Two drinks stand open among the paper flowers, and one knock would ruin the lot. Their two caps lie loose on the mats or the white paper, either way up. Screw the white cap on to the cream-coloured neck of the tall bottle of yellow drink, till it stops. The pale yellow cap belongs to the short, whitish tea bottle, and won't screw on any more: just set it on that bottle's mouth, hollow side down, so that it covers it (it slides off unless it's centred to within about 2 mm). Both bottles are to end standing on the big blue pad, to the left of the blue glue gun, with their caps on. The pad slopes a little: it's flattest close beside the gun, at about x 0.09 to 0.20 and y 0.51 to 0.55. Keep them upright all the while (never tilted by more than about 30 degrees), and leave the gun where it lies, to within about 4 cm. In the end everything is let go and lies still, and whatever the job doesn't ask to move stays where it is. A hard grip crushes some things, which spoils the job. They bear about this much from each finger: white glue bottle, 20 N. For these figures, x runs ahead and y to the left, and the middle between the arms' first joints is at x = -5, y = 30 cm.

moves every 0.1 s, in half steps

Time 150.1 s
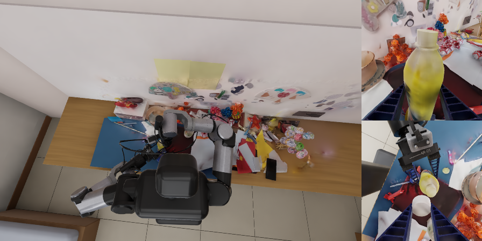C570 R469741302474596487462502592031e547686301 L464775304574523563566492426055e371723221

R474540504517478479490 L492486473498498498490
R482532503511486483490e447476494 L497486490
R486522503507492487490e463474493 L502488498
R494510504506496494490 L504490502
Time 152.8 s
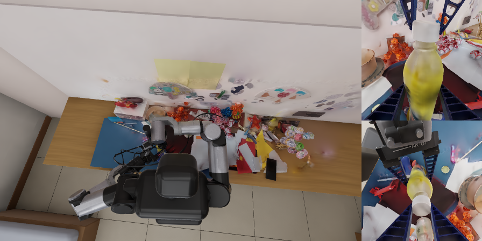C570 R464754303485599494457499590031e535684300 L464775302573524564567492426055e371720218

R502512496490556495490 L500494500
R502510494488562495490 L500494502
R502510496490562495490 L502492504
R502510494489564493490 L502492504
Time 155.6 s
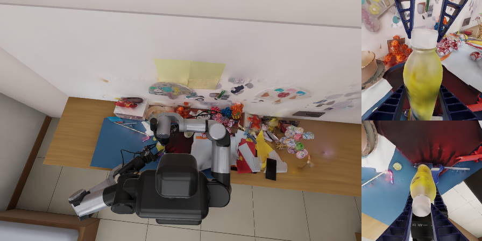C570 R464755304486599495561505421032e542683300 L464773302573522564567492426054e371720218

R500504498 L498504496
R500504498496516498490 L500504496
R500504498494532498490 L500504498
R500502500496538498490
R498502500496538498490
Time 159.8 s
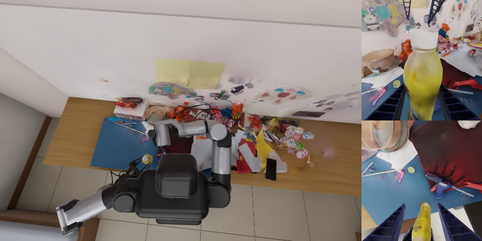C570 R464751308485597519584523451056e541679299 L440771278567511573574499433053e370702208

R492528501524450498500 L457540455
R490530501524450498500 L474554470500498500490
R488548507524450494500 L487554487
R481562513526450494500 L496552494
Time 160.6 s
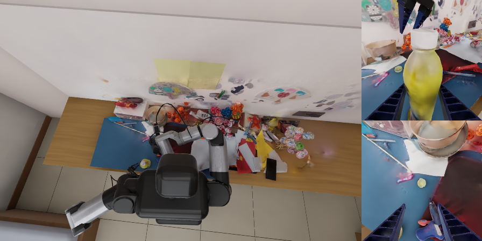C570 R454775315468586540593520532056e537693301 L435785273566510575575500434053e374713205

R473594518524454492500 L500506496
R471592520526454494500 L500504496
R475588520526454492500 L500504498
R477586518524456492500 L500504498
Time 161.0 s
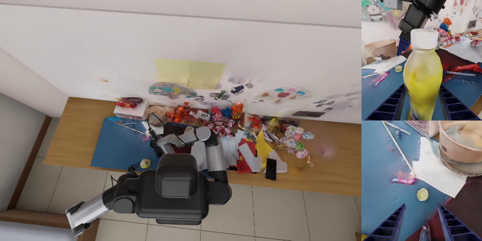C570 R447792320456579543576506565056e534703300 L435785273566510575575500434053e374713205

R483562515516470495500e497554490 L500504496
R493544509510482495500e503548492 L500502496
R494520502504492500500
R498508496
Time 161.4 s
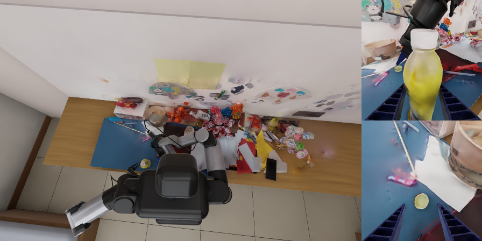C570 R445800322453577543568500574056e534711299 L435785273566510575575500434053e374713205

R500504496
hold
hold
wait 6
R498506502500496500494 L500502500500500500537
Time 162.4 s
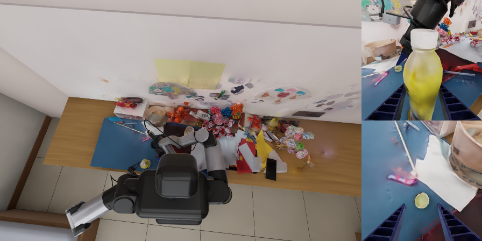C570 R445800322453577543567500574055e534711299 L435785273566510575575500434056e374713204

R496514504500492500494 L500502500500500500537
R498518506500492500495 L496500496500498500530
R498520506500490500500 L491496493500498500510
R496522506500488500500e508524495 L474490474
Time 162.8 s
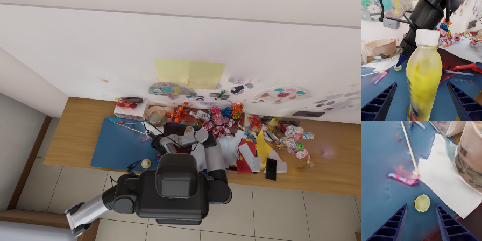C570 R444804323449577539560500580049e534712298 L434784271565510575575499434089e374712204

R496524506500488500500e508528493 L459484461
R496520506498492500500 L452486449
R497516508500494500500 L452484447
R498514506500494500500 L463490461
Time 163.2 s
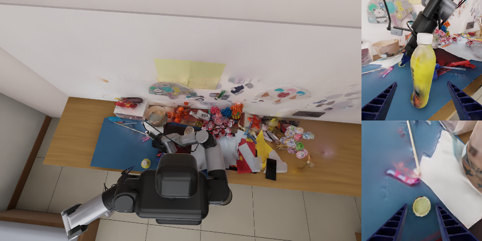C570 R443808324447577535555500584049e534716297 L425781261565510575576500434089e373707203

R498514504500494500500 L474494476
R500508504500496500494e506516496 L487496489
R500502502500500500494e508514495 L496498496
R502498504500502500487
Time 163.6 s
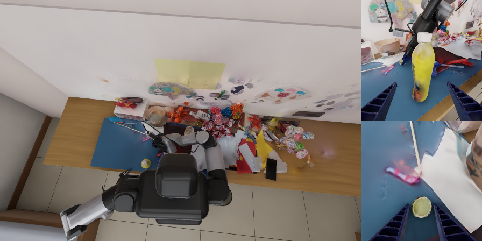C570 R443810324446577534553500585042e535718297 L423780258565510575576500435089e373705202

R500498504500502500487
R500498502500502500487
R500498504500500500487
R500498502500500500487
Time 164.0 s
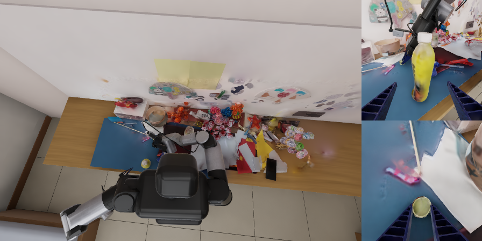C570 R443810324446577534553500585031e535717297 L423780258565510575576500434089e373705202

R500498502500500500487
R500498502500500500494
R500498500500500500494
R500470500500500502494 L497476512498512496494
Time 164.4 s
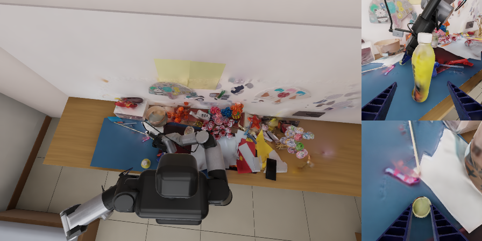C570 R443809324446577534553500585031e536716297 L423779259567510574574499433088e372704205

R500440500498500502504 L494452525495522490494
R500410498491502515500 L491424539495534484487
R502394496486502527500e579472508 L489406547493542480487
R508396493479502538500e600492499 L498408560503540482487
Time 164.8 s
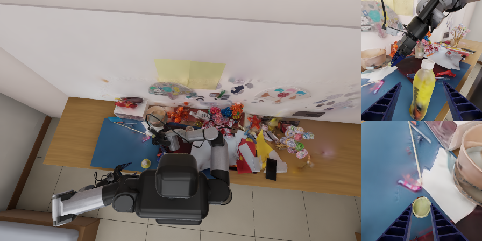C570 R444790324436572529553514584031e547709299 L421763267584503554554488417072e366694220

R505402488471504548500 L511416565511534481487e492486553
R509406491470506550500 L529430574525524482487e497526514
R511406491471504548500 L542442587537514483487
R512408493471504548500 L553450592541508483491
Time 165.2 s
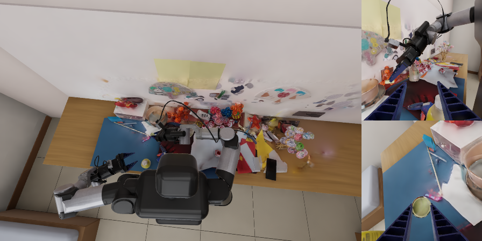C570 R445769322414548517543551574031e564705297 L428749283591483538539499408053e365701227

R514412493471506548500e510402505 L555452594543506483500
R518424497473506546500e510442499 L557452592543506481500
R519438491473504544500 L557452592545506481500
R518448493471504546500 L552456588541506483500
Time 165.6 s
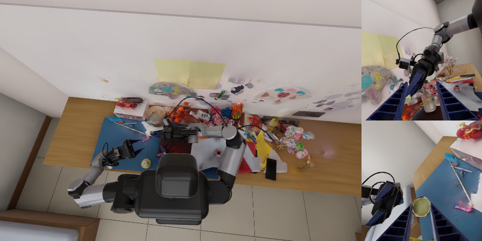C570 R448751320402517513522578559031e567696297 L440738301588460525536523410051e369721234

R518454495469506546500 L550458585537506483500
R518456495469506546500e532578478 L536470560527504488500e540568559
R518452493471506548500e530588474 L523482538518502493500e531544540
R518452499471508548500 L508492522508500497500
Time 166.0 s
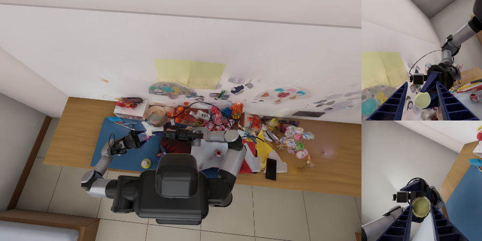C570 R451742319402489516497590543031e572708293 L446733312586450515536536414051e376734244

R514454495471506546500 L503498508
R508468497480504532500
R506482500487502521500
R502490500493500511500e501524490
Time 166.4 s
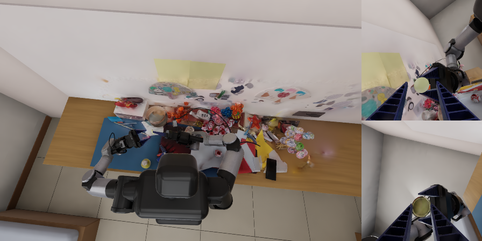C570 R453735318408468521474592529031e572718291 L447733312585450514536537414051e376734245

Re504514494
hold
hold
hold
L508502505500500498495
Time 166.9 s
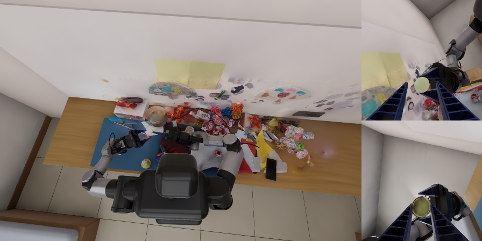C570 R453734318408467522474592528031e572719290 L447733313586450514536537414051e376734245

L519502511500500498495
L529502514502498496500
L533502514
L527502510
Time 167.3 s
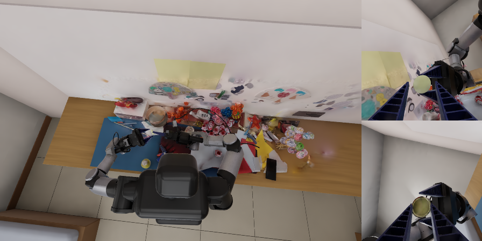C570 R453734318408467522474592528031e572719290 L452734316584449515537536414046e379737247

L519500507502500498500
L510500503502500498494
L504500502502500500494
L500500500502500500488
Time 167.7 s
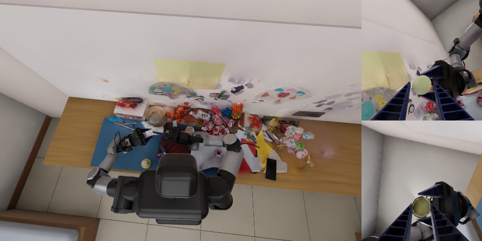C570 R453734318408467522474592528031e572719290 L454734316584448515538536415039e380739248

L500500500502500500488
L502498500500500500488
L502498500500500498488
L500498498500500498488
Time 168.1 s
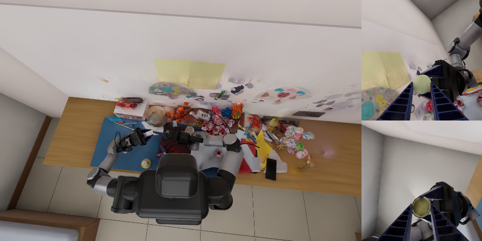C570 R453734318408467522474592528031e572719290 L454734316584448515538536415031e380739248

L500498498500500500494
L500498498500500500494
L500498500500500500494
L500500500500500500504
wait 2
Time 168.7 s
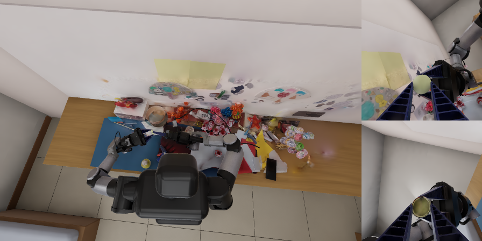C570 R453734318408467522474592528031e572719290 L454734316584448515538536415031e380739248

R500500500500500500520
R500500500500500500520
R500500500500500500513
hold
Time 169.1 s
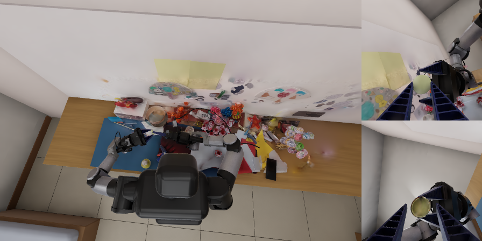C570 R453734318408467522474592528050e572719290 L454734316584448515538536415031e380739248

hold
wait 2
R506500504
R513500507
R539506519504502498500
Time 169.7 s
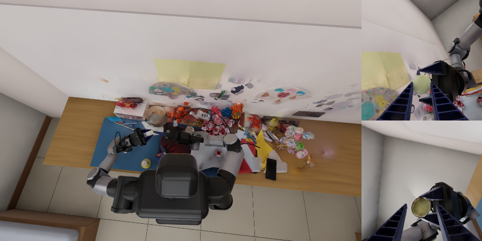C570 R455734319408467522474592528050e574718290 L454734316584448515538536415031e380738248

R562508528508500495500 L498500500
R589516536521500486540 L492504499499502510500
R603518539533500480540 L488506497495504518500
R615520542540500473539e552460476 L484506495494506523500
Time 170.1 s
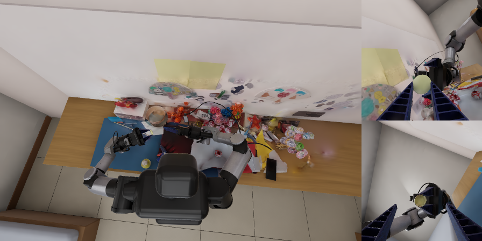C570 R474738325405474515483588544090e581710288 L452735316588455514533537413031e377734248

R619522538546498471520e548464472 L483508493494506525500
R621520543546500471508 L479510493494506529500
R619520540546498471500 L477512492492508533500
R611534532548498470500 L475512494490508535500
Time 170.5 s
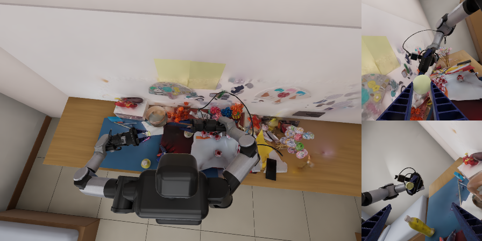C570 R498743332401492507499569572103e589704283 L447737315597477511520538410031e370721248

R602552527548498468500e519504483 L475510494490508535500
R589578514546498469500e517520481 L475510492492508535500
R579592508548500472500 L475512492492508535500
R570604497544498473500 L475510494492508533500
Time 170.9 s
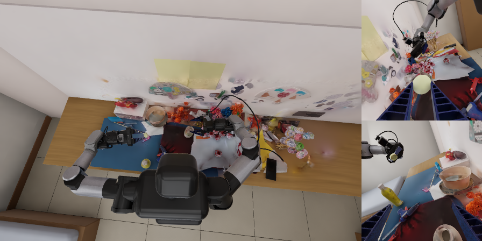C570 R516760334401512505510538592103e592706280 L442740313600503506505535407031e366706249

R568606495544498471500 L475510494492508533500
R564604493542498471500 L481510493494506527500
R564598493540500473500 L486506495496506522500
R548572495529500482500 L488506495495504516500
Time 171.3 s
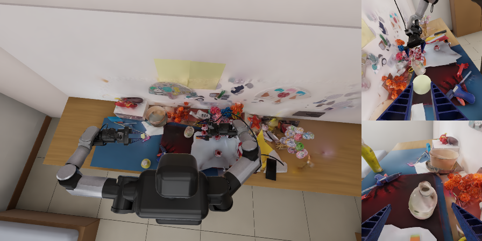C570 R529781332405529510512506599103e593711277 L437742312598521502495531405031e366697251

R532546496515500489500 L492502497497504512500
R512518501508500495500 L496504496497504508500
R502506502
R500500502
